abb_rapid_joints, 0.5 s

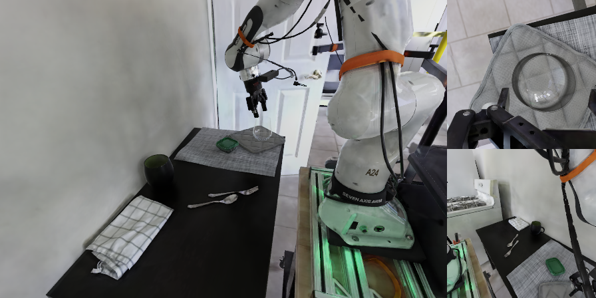R joints -48 25 -4 -109 -9 118 -30, 315 -453 137, -32 10 -94, 27 96 1, 83. Camera 176 502 556, 28 -80 -54, -95 -30 -4
MoveAbsJ [-47.6,25.5,-3.6,-108.9,-9.3,117.9,-30.1], vmax, fine, tool0;
g_MoveTo 83.2;

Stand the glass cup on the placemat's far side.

MoveAbsJ [-47.8,26.3,-3.6,-110.7,-9.5,120.5,-29.7], vmax, fine, tool0;
g_MoveTo 83.4;
